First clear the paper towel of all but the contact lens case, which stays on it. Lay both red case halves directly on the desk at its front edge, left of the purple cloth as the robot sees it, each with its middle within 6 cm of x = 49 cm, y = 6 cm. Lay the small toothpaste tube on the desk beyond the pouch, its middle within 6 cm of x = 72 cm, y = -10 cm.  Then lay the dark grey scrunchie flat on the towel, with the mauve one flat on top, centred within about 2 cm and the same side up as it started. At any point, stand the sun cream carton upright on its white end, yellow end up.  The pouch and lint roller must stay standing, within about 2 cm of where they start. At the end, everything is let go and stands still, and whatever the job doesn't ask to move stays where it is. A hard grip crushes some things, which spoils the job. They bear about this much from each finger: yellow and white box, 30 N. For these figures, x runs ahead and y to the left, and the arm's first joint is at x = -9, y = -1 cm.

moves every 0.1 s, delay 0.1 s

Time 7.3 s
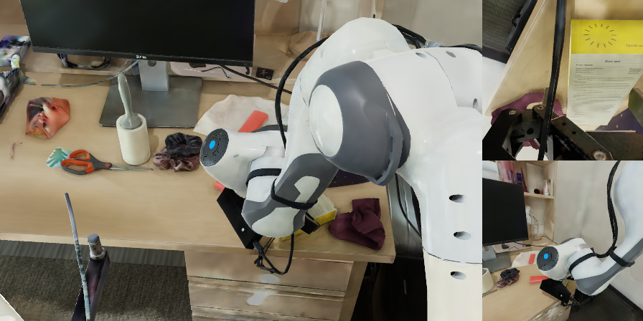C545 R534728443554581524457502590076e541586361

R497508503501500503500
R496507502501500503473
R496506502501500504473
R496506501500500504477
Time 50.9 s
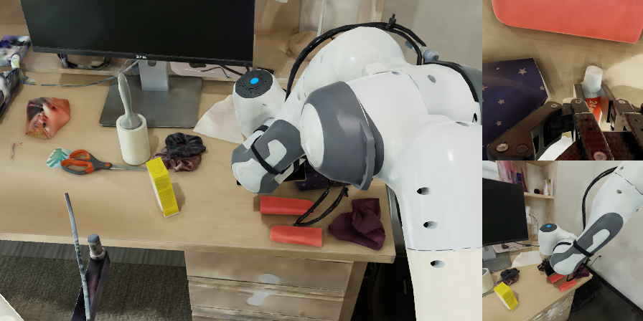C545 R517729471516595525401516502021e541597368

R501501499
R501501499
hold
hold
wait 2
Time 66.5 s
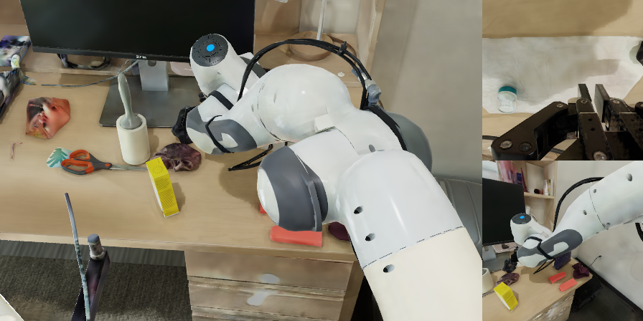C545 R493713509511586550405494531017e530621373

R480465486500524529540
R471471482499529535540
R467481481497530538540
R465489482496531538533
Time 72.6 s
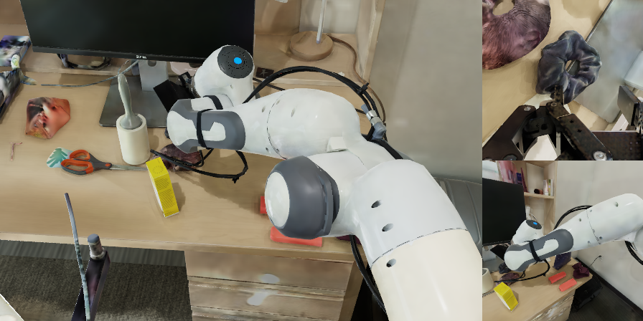C545 R466714511467579552445439557053e533634375

R503504505520473479500
R502504505521472478500
R501504504522471478500
R501504504522471477500
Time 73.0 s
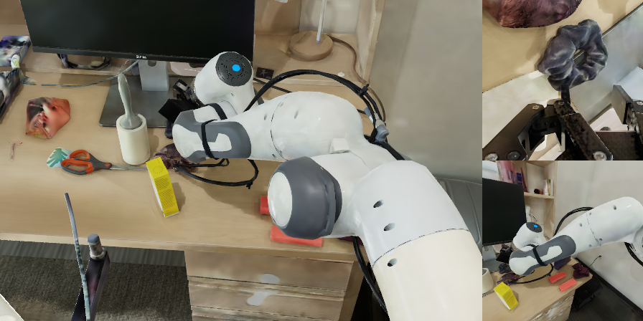C545 R467715512469576557420447528046e534635376

R502503504522472477500
R502503504521472476500
R502503504521472475500
R502503504520474475500
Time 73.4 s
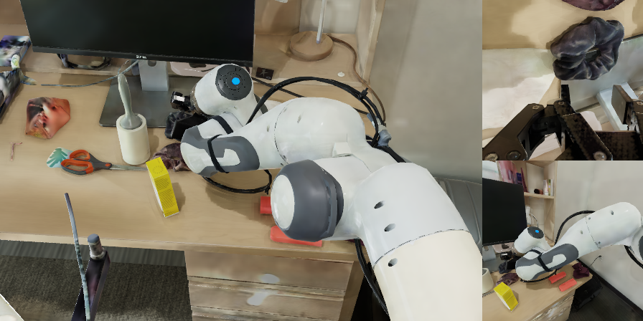C545 R468716513470573562406466495046e535637376

R502502505520475476500
R500501505517479480500
R499501506515483484500
R497500505511489491500
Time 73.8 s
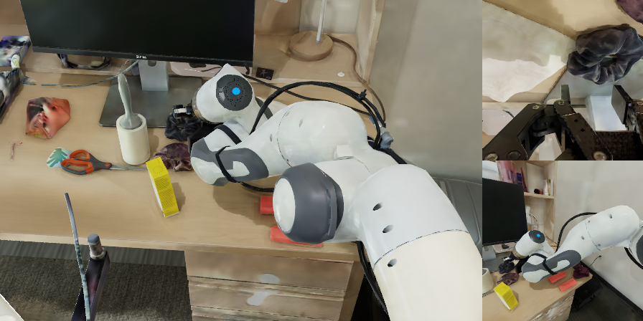C545 R469717514472570566405491469046e535639376

R496499504508493495500
R495498503506496498500
R495497503506497499500
R495497503505498500500
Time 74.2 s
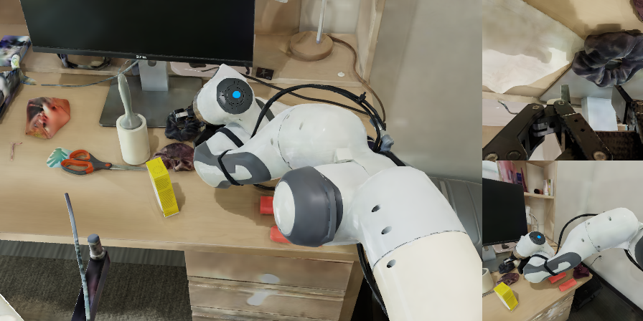C545 R470718514472569567407498463046e536640376

R495498502505498500500
R495499501504499500500
R496500501
R498500501
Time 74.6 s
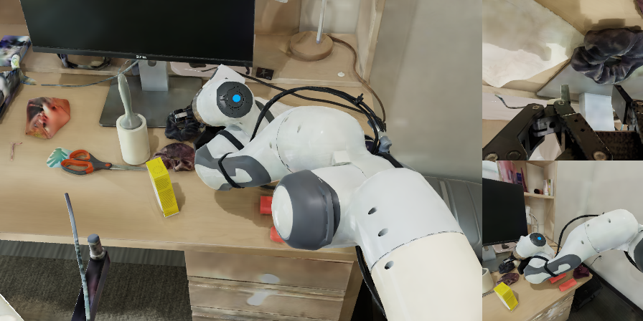C545 R469717515471567569408501461046e535641376

hold
R501499501
R502499501
hold
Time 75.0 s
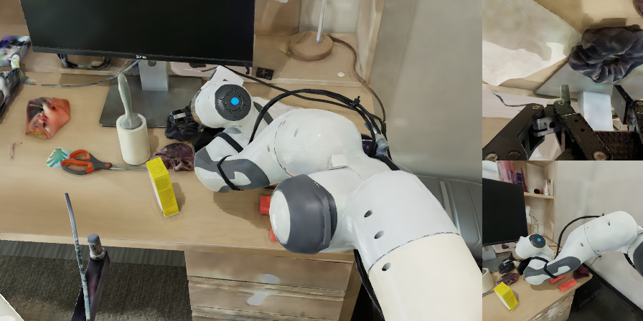C545 R468717515471566570408501461046e535642376

hold
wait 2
R501507499
R501512500
R502517500
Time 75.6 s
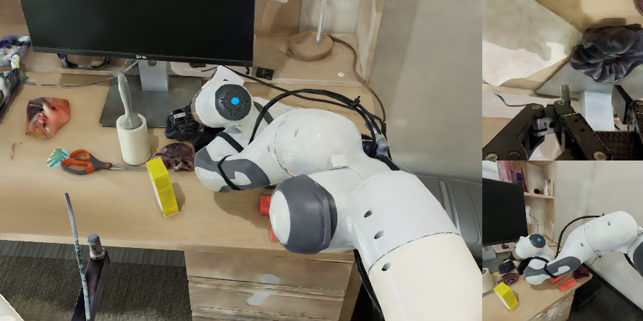C545 R469717515472566570407500462046e535643376

R502519501
R501518502
R499516502
R498512502
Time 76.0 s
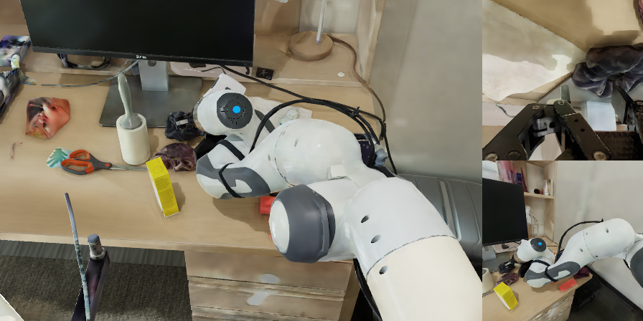C545 R469722515472566570407500463046e535648375

R499511503
R500509503
R500508503
R501507502
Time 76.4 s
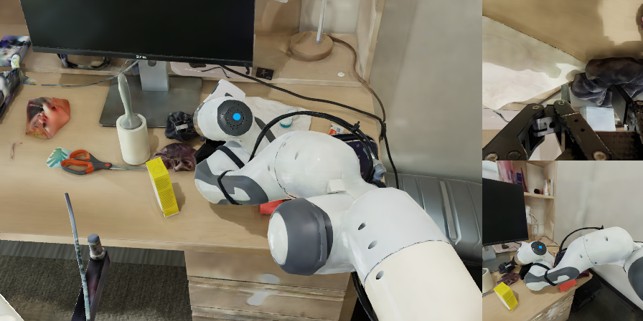C545 R469725515471565571407500462046e534653374

R501506502
R500505501
R500504501
R500504500
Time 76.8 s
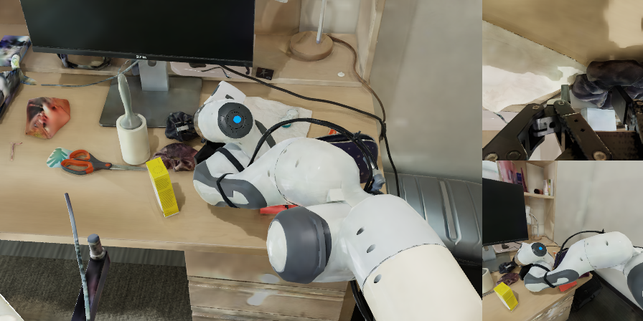C545 R469726515471564571407501462046e534657373

R500503500
R500504500497499500500
R500503499
R500502499e498499500
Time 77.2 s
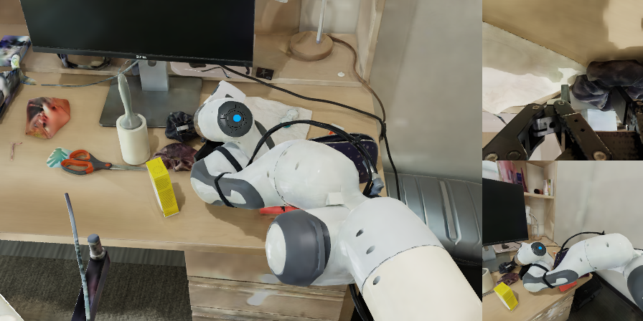C545 R469727516471565570407500462046e534658372

R502502500
R502501500
hold
hold
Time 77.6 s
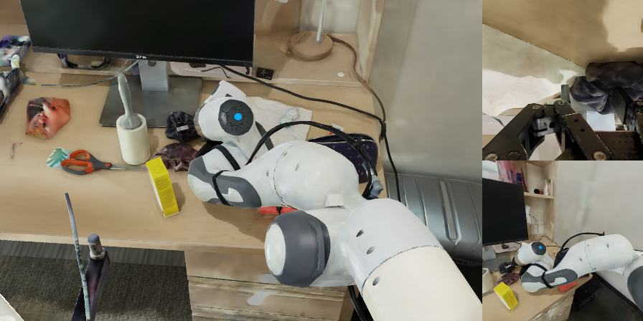C545 R469727515471566569408499462046e533658372

hold
R502501497497500498500
R504502493494501496500
R506502489491502494500
R509503485487503493500
R514504479483506492500
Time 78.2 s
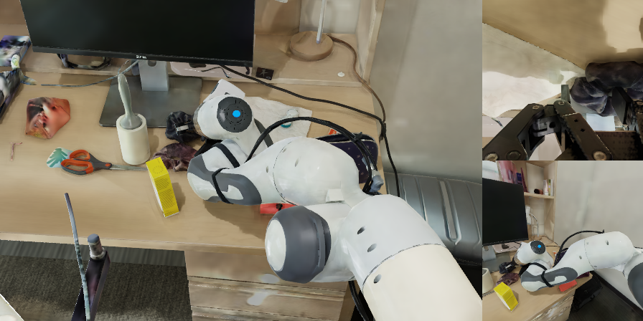C545 R469727515472568567408500462046e533655373

R519505475480508492500
R524505471479511492500
R528506469479513493500
R532507467480516495500
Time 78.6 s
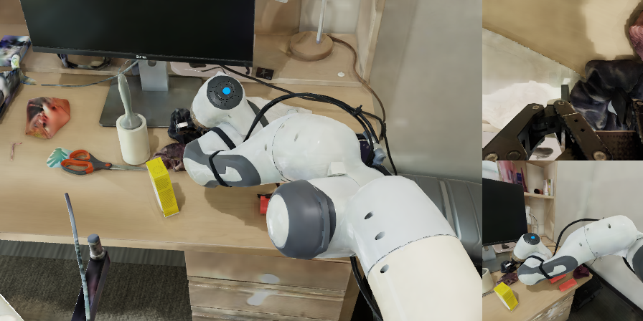C545 R472728511480580557405500467046e534644375

R536507467480517495500
R538506466482518496500
R540505465483519496500
R542506464486518496500
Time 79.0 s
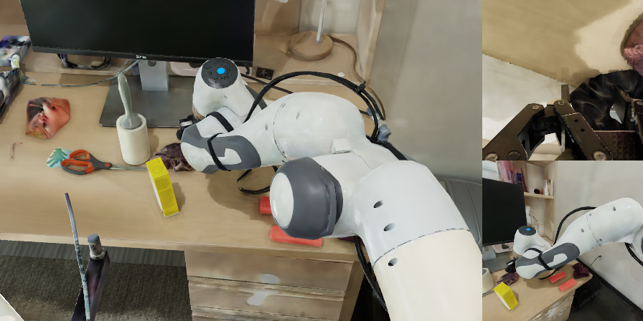C545 R478728505489589545402498481046e534634376

R542506464488517496500
R540504466491513497500
R538501468493510497500
R529497475495508498500
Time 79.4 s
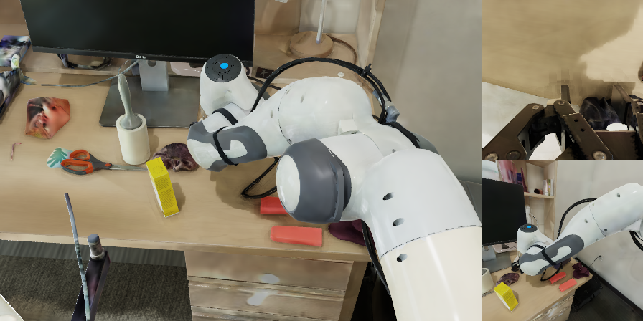C545 R486731498496593537400499493046e536626376

R520493483498506499500
R513493487499505499500
R509493491500504499500
R507493493500504500500
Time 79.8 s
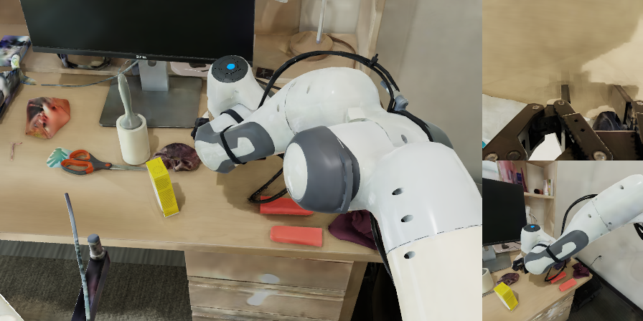C545 R490732494498594533400500496046e538621376

R507493495501503500500
R506494496
R504497495
R502501496
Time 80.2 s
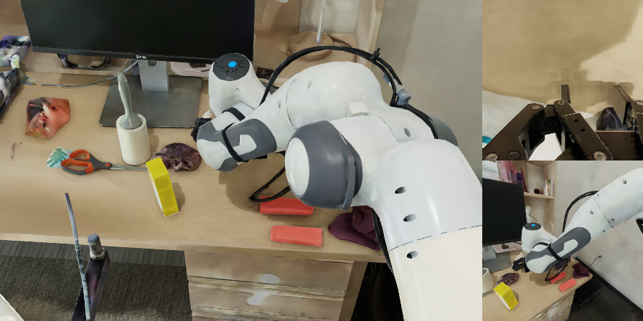C545 R492729493499594534400500499046e538619375

R500503497
R499503499
R498502501
R499501502
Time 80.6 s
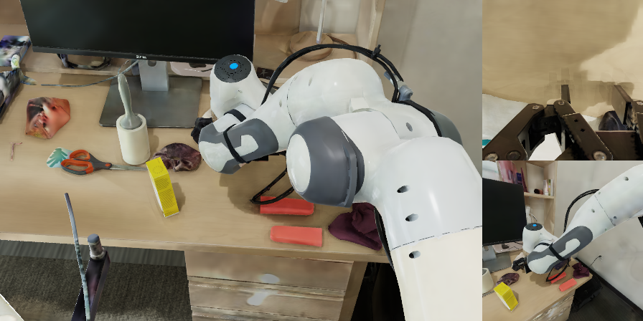C545 R493730492499594534400499499046e539617375

R499500503
R499500503
R500500503
R500500503
R500500503
R499500503
R499500503
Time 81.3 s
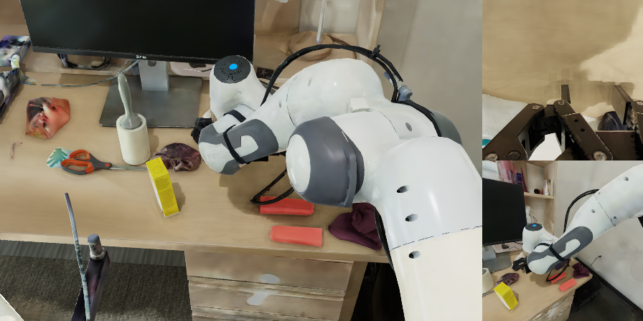C545 R492730492499594534400500498046e538617375

R499501502
R499502502
R500502501
R500502501
R499493501
R499483502501498500500
R493473515504490501500
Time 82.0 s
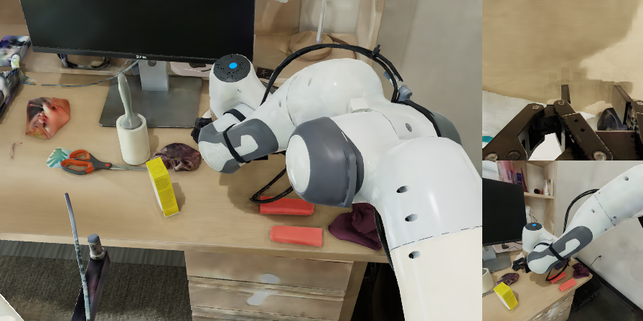C545 R492729493499594535400500498046e539617375

R488465525508483502500
R483468535510477503500
R483476541512475503500
R486488537510480503500
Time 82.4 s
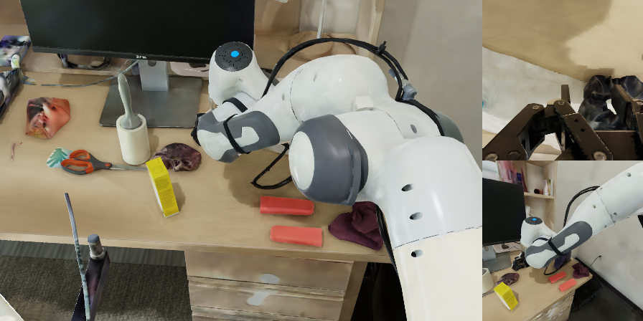C545 R489720500493591541401500484046e539618376

R488498532508485502500
R490502524505490502500
R491502518504493502500
R493500513502495502500
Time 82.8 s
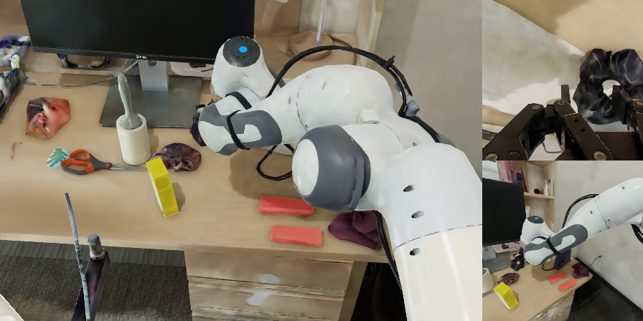C545 R486718507487588546404501471046e541624377

R496498509501497502500
R497497506501497501500
R498498503
R498498501
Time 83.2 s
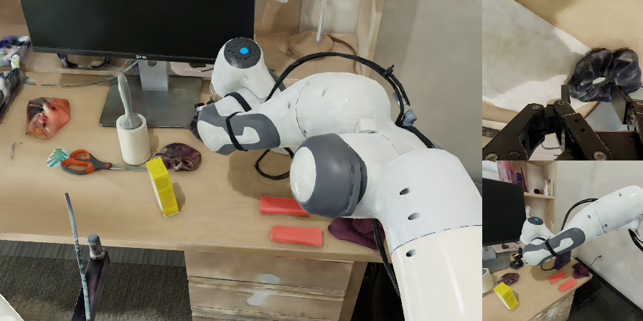C545 R485718510486587548405501470046e540628377

R498498501
R499499500
R500499500
hold
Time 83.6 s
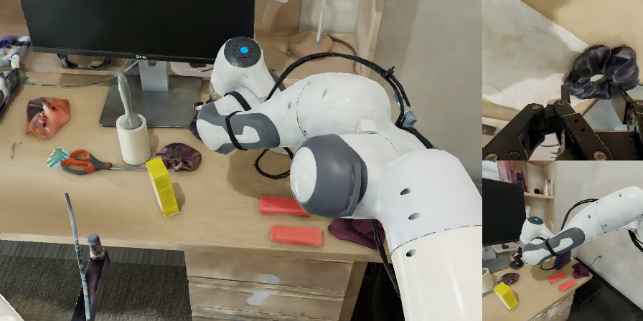C545 R484718510485586548405501468046e540629377

hold
hold
hold
hold
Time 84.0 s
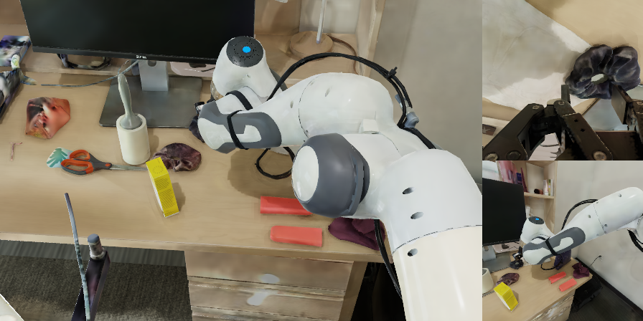C545 R485718510484587548405500468046e541629378

R499505505503502502500
R499510511508503503500
R498514514512505504500
R498517517515506505500
R497516514513505504500
R495512512511504503500
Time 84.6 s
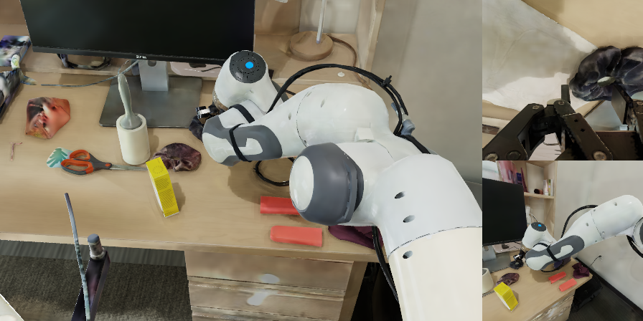C545 R485722513483582554404500470046e540633378

R495508511508503502500
R496504512506502502500
R497503511505502501500
R497504510504502501500
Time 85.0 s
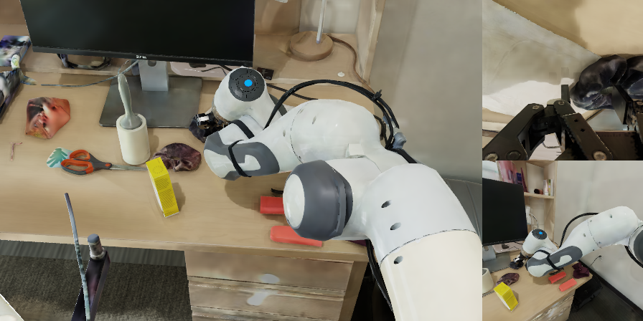C545 R484726514483579559404500472046e539640377

R497506508503501501500
R497506507503501501500
R497506506
R497506505
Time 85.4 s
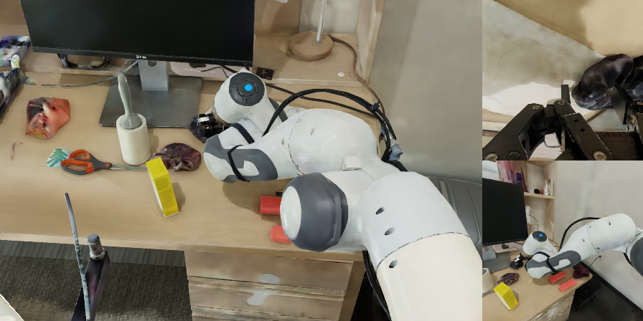C545 R484728516482578560404499473046e538645376

R496505504
R496504503
R496503502
R496502501
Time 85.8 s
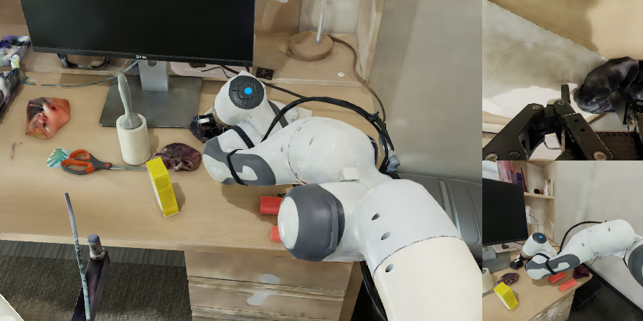C545 R484729517483577561404500473046e538649376

R496501500
R496500500
R496500500500500500460
R496500500500500500460
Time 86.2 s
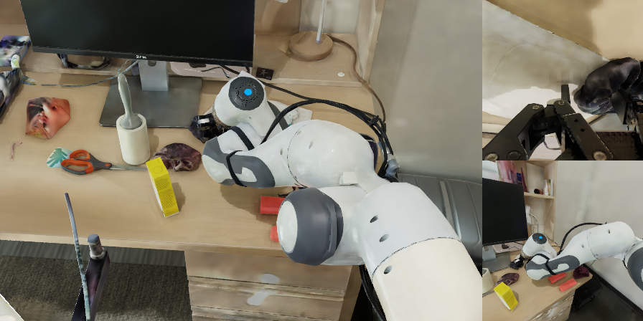C545 R484729518483577562404500473045e537651375

R497500500500500500460
R499500500500500500467
R502500500500500500476
R503500500500500499485
